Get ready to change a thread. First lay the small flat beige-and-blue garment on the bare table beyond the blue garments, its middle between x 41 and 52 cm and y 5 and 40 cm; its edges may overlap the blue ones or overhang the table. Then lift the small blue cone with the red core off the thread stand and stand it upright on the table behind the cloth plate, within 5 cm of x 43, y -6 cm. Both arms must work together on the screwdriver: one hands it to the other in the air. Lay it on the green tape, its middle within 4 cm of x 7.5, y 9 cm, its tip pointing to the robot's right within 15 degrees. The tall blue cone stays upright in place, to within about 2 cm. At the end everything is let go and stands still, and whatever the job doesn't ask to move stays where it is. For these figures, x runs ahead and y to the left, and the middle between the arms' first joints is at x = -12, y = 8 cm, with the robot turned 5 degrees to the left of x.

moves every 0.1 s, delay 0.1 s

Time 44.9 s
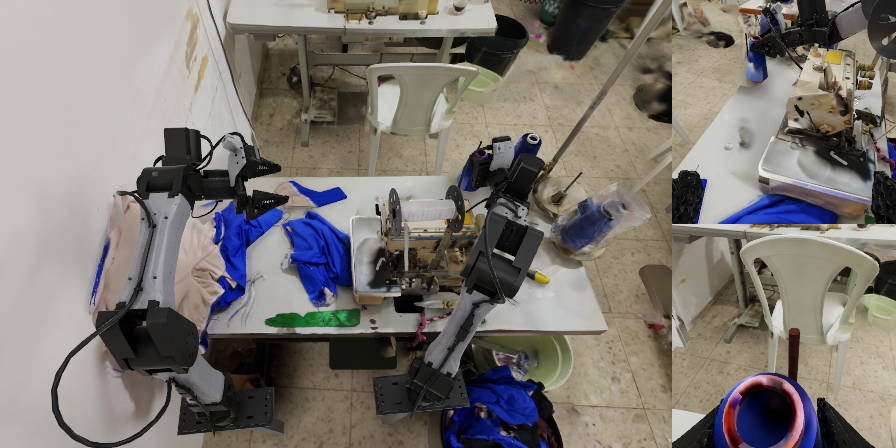C559 R595697425481529594598502520041 L473650365592530525528496404081

L501498499
L501498500
hold
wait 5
R499488500
R499476500
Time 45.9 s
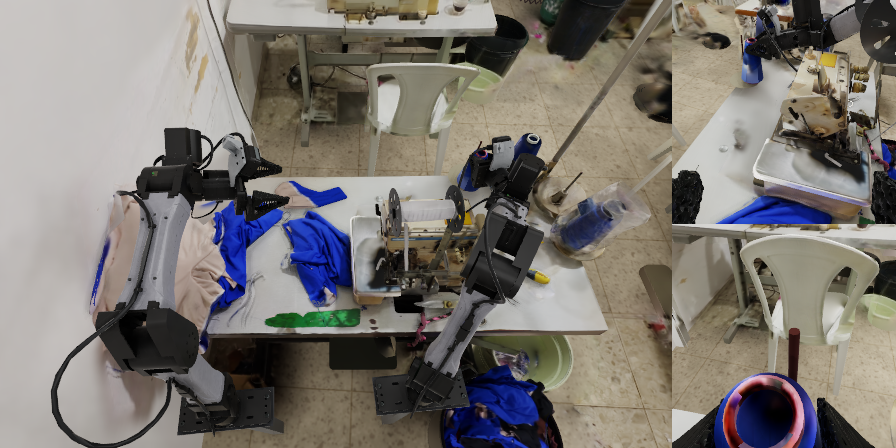C559 R595697425481529594598502520041 L474650364592530524527496404081

R499461500
R498448499
R497444497
R495436495503501498490
R494430495504501498490
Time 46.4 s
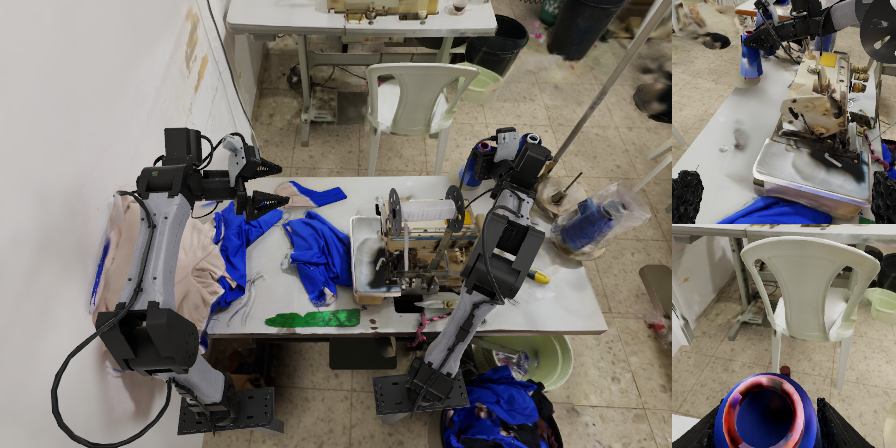C559 R595691426480532593598505520041 L474650364592530524527496404081

R494425495504501497490
R494437495504501497490
R492439493503501498490
R490441492
R490435493
